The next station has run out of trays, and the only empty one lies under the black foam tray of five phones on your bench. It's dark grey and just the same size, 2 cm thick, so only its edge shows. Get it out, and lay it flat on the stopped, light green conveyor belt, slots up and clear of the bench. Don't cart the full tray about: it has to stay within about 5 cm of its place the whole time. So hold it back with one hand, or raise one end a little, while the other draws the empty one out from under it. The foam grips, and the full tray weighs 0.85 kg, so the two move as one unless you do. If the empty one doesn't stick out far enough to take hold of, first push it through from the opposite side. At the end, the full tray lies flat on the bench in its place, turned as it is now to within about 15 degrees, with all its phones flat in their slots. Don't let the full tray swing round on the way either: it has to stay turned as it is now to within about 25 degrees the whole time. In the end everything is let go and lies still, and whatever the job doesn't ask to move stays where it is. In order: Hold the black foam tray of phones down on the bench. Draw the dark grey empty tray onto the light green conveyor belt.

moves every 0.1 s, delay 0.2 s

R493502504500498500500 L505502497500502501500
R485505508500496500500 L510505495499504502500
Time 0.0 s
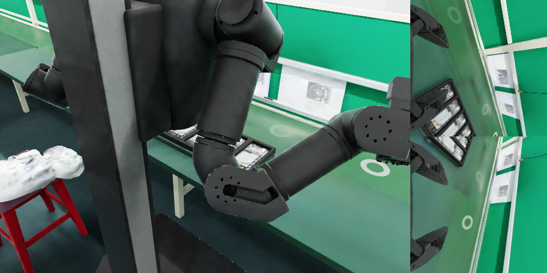C533 R609620421525559577595500469092e511599359 L440619563572559536544502410093e393600458

R468511517500491500489 L522510489499509505489
R455514524500487500489e477482484 L530514484498512507489e477485509
R444518529499485501481e476475478 L538517480498516509480e473483517
R439522529498483502486 L539520477497517510485
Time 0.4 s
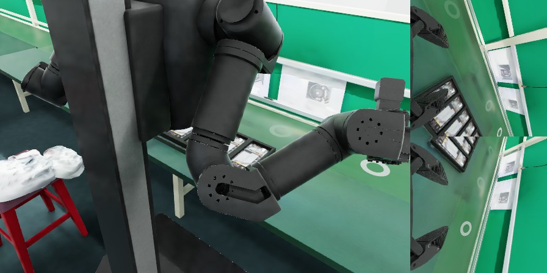C533 R599622428517558579598499480086e506597358 L448622560572563529535503406086e390599461

R436521532499483501482 L542519476497518510480
R437520533500483501487e490476481 L542519476497518510486
R436520534500483501482e501473475 L543519477498518510480
R434521531499482502487 L543518477498518509486
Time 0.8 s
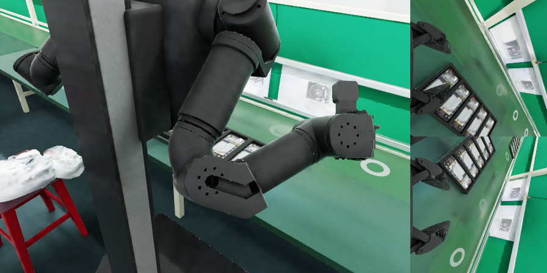C533 R576630441499559580600498502065e500589351 L463629551567574510512503401064e383594473

R434520532499482502482 L543518477498518509480
R437519533500482501487e524491485 L542518478498517510486
R436517534500482501482e532495487 L542518478498518510480
R434519531499482501487 L541518478498518509486
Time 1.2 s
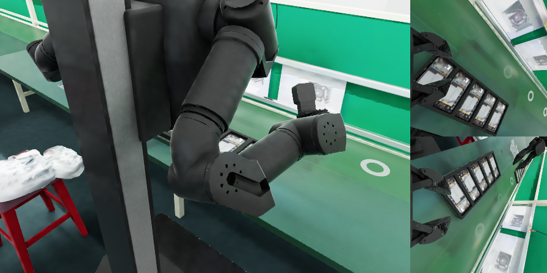C533 R551638454480560577596499526046e504583346 L479637542557582493489499401043e384591494

R435517534500482501487 L541519479498518510486
R437516535501482501492 L541519479498517510492
R438517534501482501495 L540518480498518510495
R438517534500482501500 L540519479498518510500
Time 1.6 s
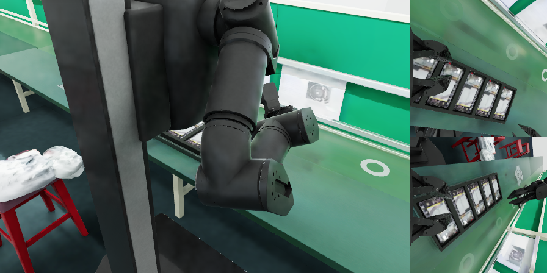C533 R526646466461561569587500549030e515587346 L495644534542588479466493406027e397590516

R439517534500483500500 L540518480498517510500
R439515534501483500500 L540518479498517509500
R447513528500485501500 L535515483499514508500
R456511525500487501500 L529513485499512507500
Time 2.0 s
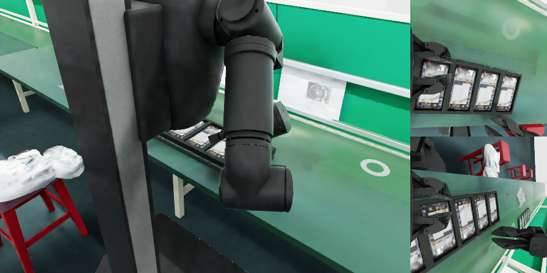C533 R503653479447562557573500568029e522598357 L511651526523592468446484417025e418590529

R472507517501492500500 L519508491499508504500
R483504510501496500500 L511505495500505503500
R493502504 L504503499
R498500503 L502501499
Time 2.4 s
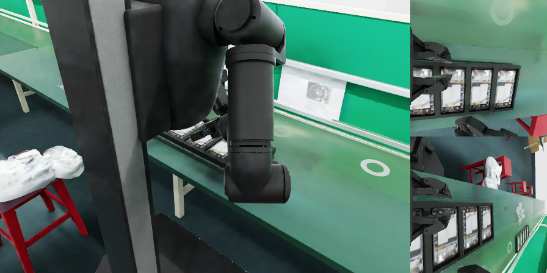C533 R490657485439561550564500577029e524605367 L519655522512593465438479424025e432590532

hold
hold
hold
hold
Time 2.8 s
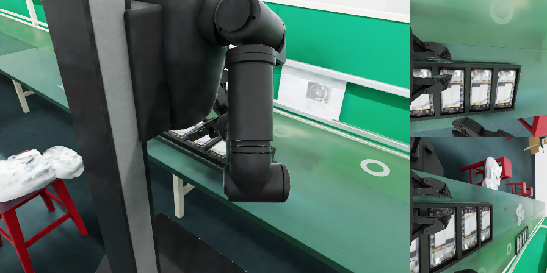C533 R490657486439561551564500577029e524606368 L519655522512593465438479425025e433590532

R498506501 L499505499499500500500
R497512501 L498510498
R496519501499499500500 L496517497498499501500
R496523502 L495520496497499502500
R497521503 L496519497
R497518501 L498516498
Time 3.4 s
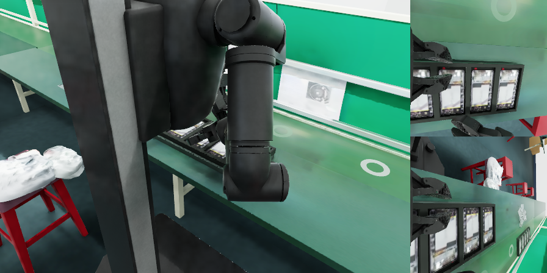C533 R489663487439562550563500577029e524606370 L518661521511592463438477425025e433591531

R499512501 L499510498
R500508500e507501502 L499507499
R500503501500499500472e507500501 L500503500
R501502498500499499472
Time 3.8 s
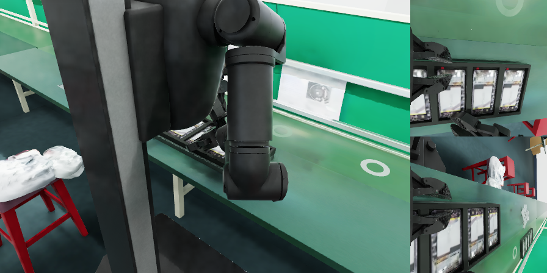C533 R488668487439561550563500577029e524607371 L517665520510592462438476425025e433593529

R499502497499499500480
R501503498500500499489
R501503498500500499489
R501503498499500500489
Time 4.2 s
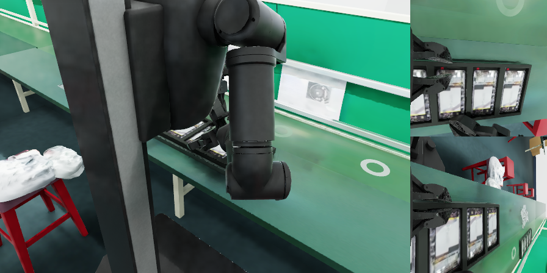C533 R488668487438561549562500578012e525607372 L517665520510592462438476425025e433593529

R501498498498500501490
R500494497496500502490
R496491493496500503490
R491488491497500504490
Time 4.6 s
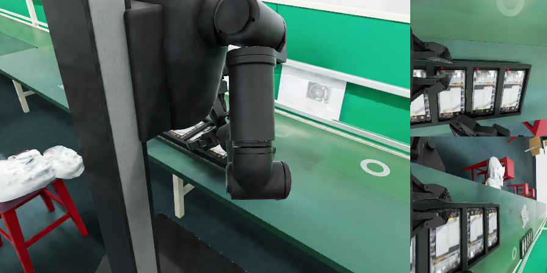C533 R488668486438562548563503578012e525607371 L517665520511592462438476425025e433593529

R485490486499500503490
R482493483
R484496485
R486495490
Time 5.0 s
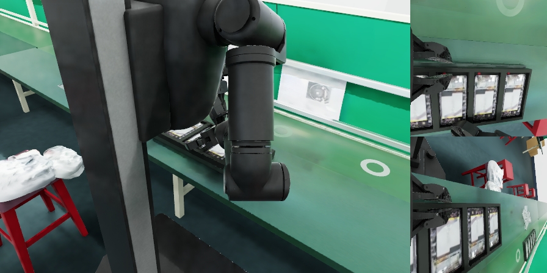C533 R485666482437563546563506577012e524606369 L517665520511592462438476425025e433593529

R491494496
R493494499
R494494500
R495494500
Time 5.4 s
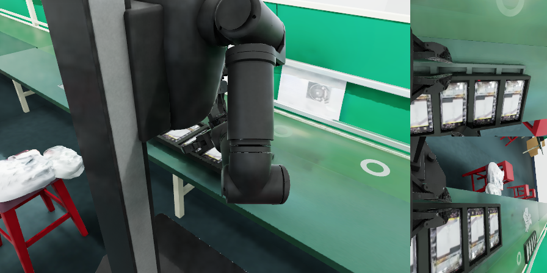C533 R483667479437563546563507577012e523604366 L517665520511592462438476425025e433593529

R495494500
R495494501
R495495501
R496496501
R497497501
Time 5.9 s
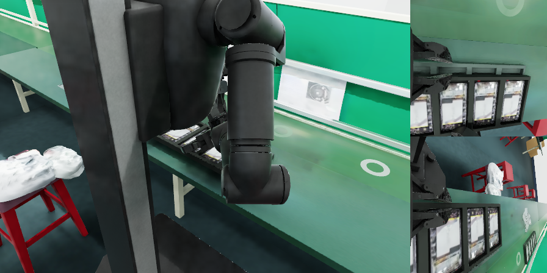C533 R482666479437562546563507577012e523604365 L517665520511592462438476425025e433593529

R499498501
hold
hold
hold
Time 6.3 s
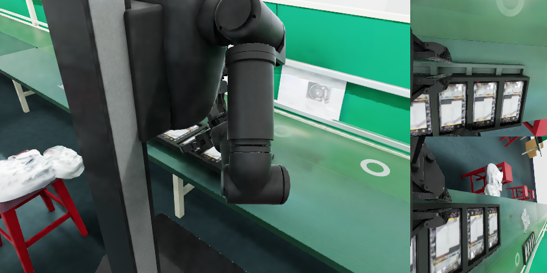C533 R482665479436562546563507578012e523604365 L517665520511592462438476425025e433593529

hold
L501505500
L501510501
L500517500
L499521500
L499520500502501499500
L500517501505501496500
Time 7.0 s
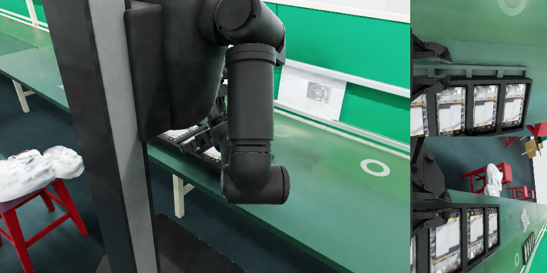C533 R482665479436562546563507578012e523604365 L518671521511592462438476425025e433595527

L500511501506500495500
L498507500506500495500
L498504500503500498476
L497502498501500500476
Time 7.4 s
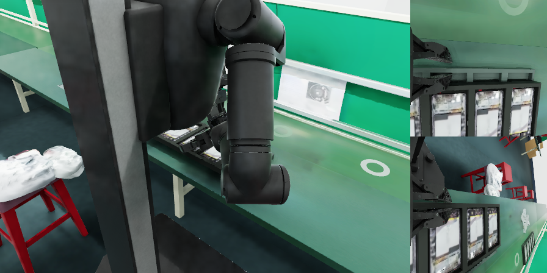C533 R482665479436562546563507578012e523604365 L519676522517594470437487424025e430597525

L498502500501500500483
L500500500500500500489
L500500500500500500489
L500500500500500500489
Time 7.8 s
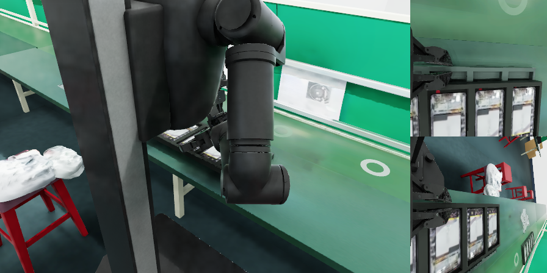C533 R481665479436561546563507578012e523604366 L518676521517594470436487424013e428597524

hold
L499495500502500499490
L499490500504500497490
L504492505503501498490
R502502499 L509496509
R503502501 L519497522
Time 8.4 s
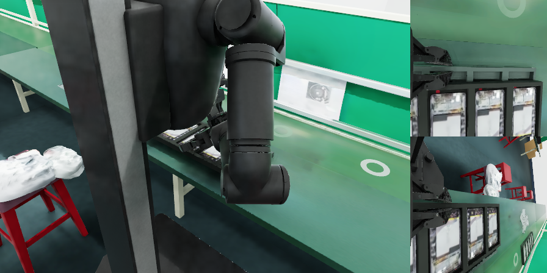C533 R481665479436561546562507578012e523604366 L518674521519594473436491423013e429597525

R503501502 L525496532
R506501507 L530495538502499498490
R508501510 L531495539503498497490
R511500513 L532495540505499496490
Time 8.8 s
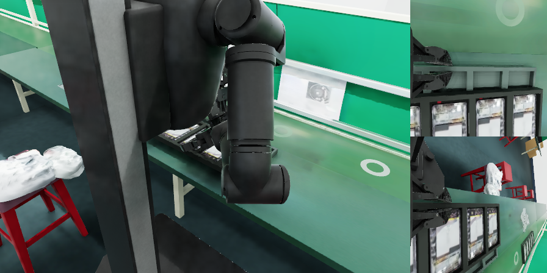C533 R483665480436562546563506578012e523605367 L525675530518594473436490424013e435596526

R511500514 L532494541507499495490
R509500512 L530494540508499494490
R507500509 L529495538508499493490
R503505504501500499490 L524495531507499494490
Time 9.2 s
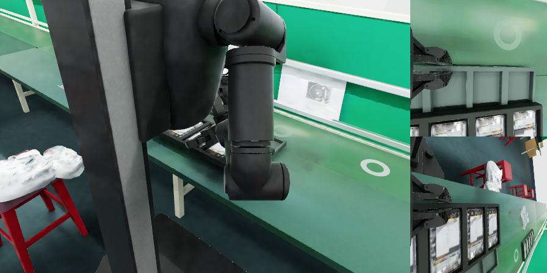C533 R487665486437562547563506578012e524607371 L536675544524595479436499423011e444594527

R501509501503500497490 L520495527506499495491
R499513499503500497490e506498496 L517495526506499495490
R497515496502499498490e507498497 L515495525506499496490
R497516496 L515495524507499496490
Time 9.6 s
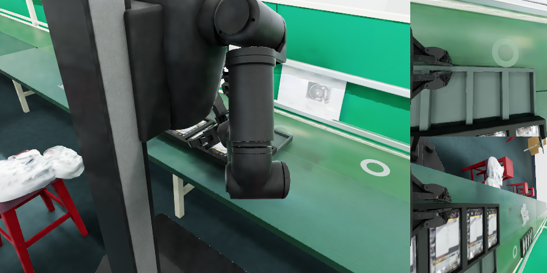C533 R489668488439562550564500577012e526608372 L544675552530594485436508423012e449593527

R497517496 L517493526508498495490
R497514495 L518495527508498494490
R497511496 L520496530509499493490
R497506497 L520497531509499493490
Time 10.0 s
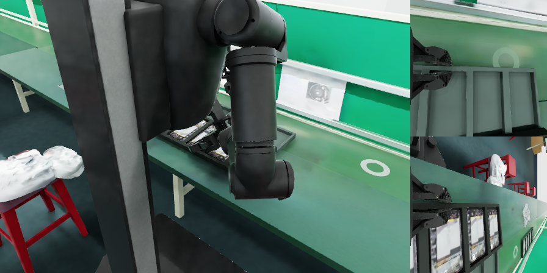C533 R489673488439562550563499577012e527608372 L549675558534593491437516424013e452592527

R498504497 L520499532510499493490
R498504497 L517501532510498493490
R498504496 L515502531510498493490
R498503497 L515503523508499494490
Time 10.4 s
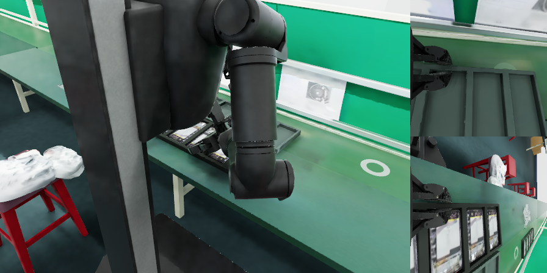C533 R488673488439562550563499578012e527608373 L557675568544590502440531426015e456592526

R498503497 L513502520507500495490
R498503497 L509501515505500497490
R498503497 L506500511504499498490
R500500500500500500490 L500500500500500500490
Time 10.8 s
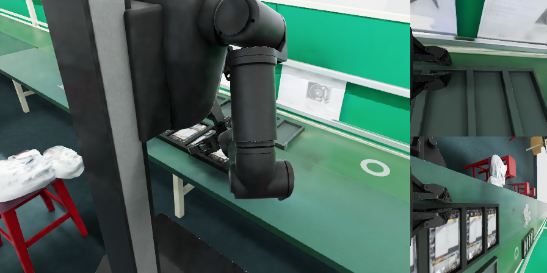C533 R488673488439562550563499578012e527608373 L561676573549587509443540429014e459591525

L500500500500500500490
hold
L501501503
L497499498
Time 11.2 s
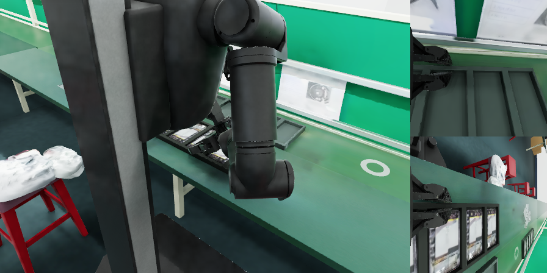C533 R488673488439562550563499578012e527608373 L562676574551586510443542429014e459591525

L497499498
L498500498
hold
hold
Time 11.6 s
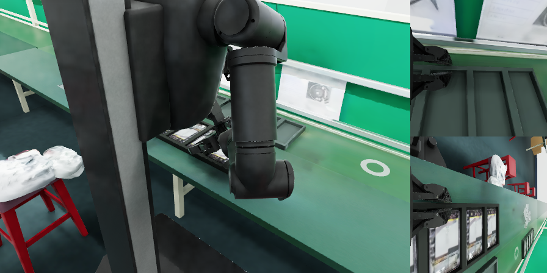C533 R488673488439562550563499578012e527608373 L562676574551586510443542429014e458592525

R500500500500500500514 L498500500500500500514
R500500500500500500513 L498499500500500500511
R502496498500500500512 L496495499500500501510
R506491498500500500506 L494490497500500500505
R512479494500500499509 L487479492500500500509
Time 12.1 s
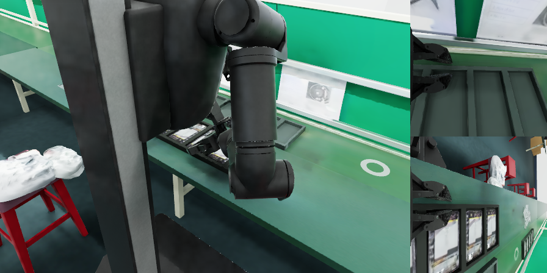C533 R488672487438561549562500578023e527607371 L561675573550586510443542429024e454593526

R517470492501501499508 L479471488500500500508
R518465491501501499519 L479465486501501499519
R518466490501501499515 L479466486501501499516
R514474493501500499516 L485474489500500499516
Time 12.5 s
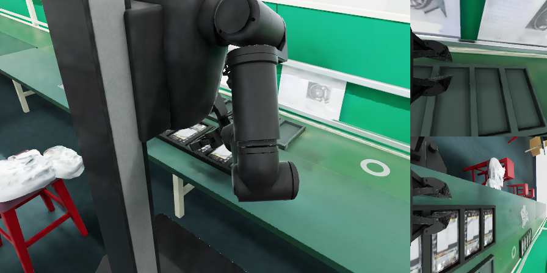C533 R492663483438562549563501578034e529605368 L554665569550586510443541429034e446594527

R511483495501500499509 L490482493500500499509
R507492499501501500505 L495492497500500500505
R505497500 L498497500
R504499501
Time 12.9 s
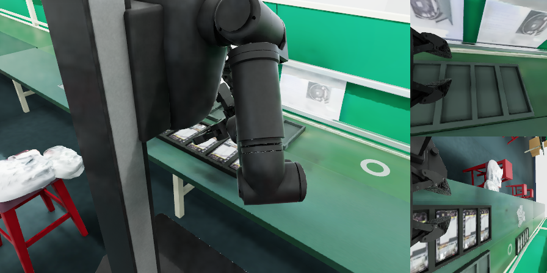C533 R495655481438561549563500578049e530603364 L549658566551586510443542429049e438595527

R504499501
R503499501
R503499502
R503500501
R502500501
hold
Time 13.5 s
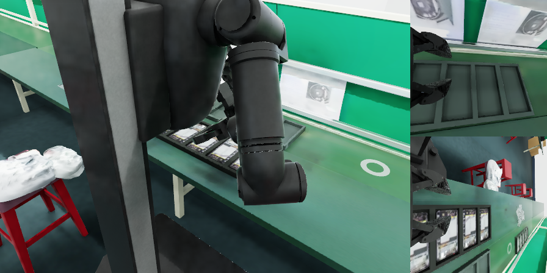C533 R496655481439561550563500578049e530603364 L549658566550586510443542429050e438595527

hold
hold
hold
hold
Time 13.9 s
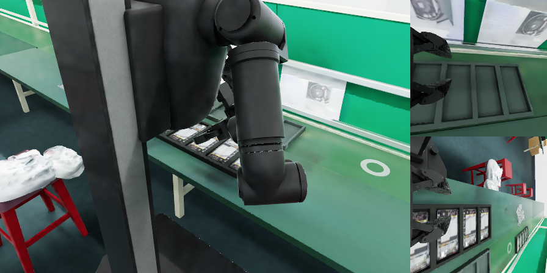C533 R496655481439561550563500578049e530603364 L549658566550586510443542429050e438595527

hold
hold
hold
hold
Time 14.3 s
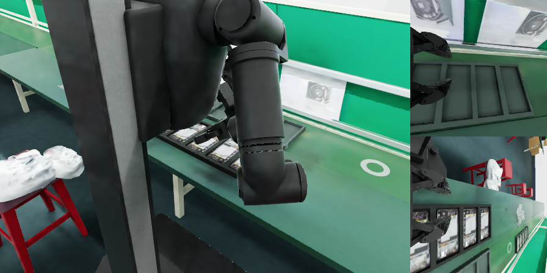C533 R496655481439561550563500578049e530603364 L549658566550586510443542429050e438595527

hold
hold
hold
hold
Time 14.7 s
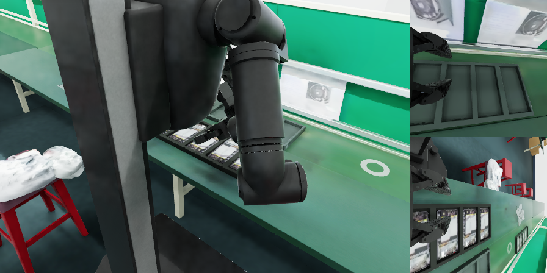C533 R496655481439561550563500578049e530603364 L549658566550586510443542429050e438595527

done
